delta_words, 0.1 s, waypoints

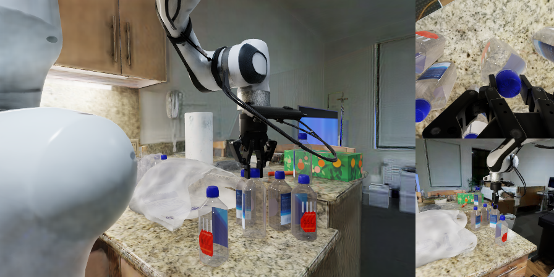R 122 128 614, 0 100 0, -94 0 -34, 31. Camera 209, 0 5 100, 100 2 0

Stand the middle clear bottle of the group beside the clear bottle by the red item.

R away 1 cw 58 close 31
